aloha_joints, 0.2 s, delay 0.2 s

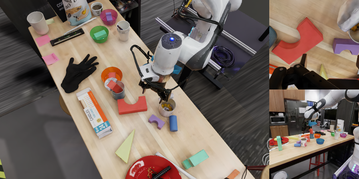R joints 44 11 -32 -117 8 140 -6, 618 141 143, 21 4 -98, -23 97 -1, 88. Camera 934 366 976, -31 -33 -89, -74 68 0
[0.763, 0.190, -0.555, -2.047, 0.135, 2.439, -0.108, 1.00]

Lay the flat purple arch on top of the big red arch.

[0.739, 0.442, -0.498, -1.738, 0.236, 2.196, -0.042, 1.00]
